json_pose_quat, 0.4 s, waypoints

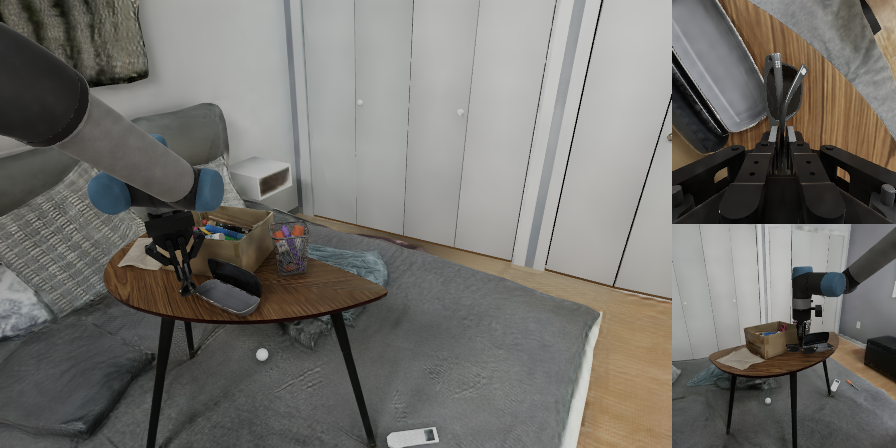R 669 76 68, 7 -7 -99, -53 84 -10, 6. Camera -159 -383 566, 91 12 -40, 13 -99 -1
{"arm": {"position": [0.669, 0.076, 0.068], "rotation": [0.024, -0.280, 0.959, -0.045], "gripper": 0.006}}

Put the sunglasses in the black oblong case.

{"arm": {"position": [0.650, 0.035, 0.075], "rotation": [0.069, -0.393, 0.909, -0.120], "gripper": 0.000}}
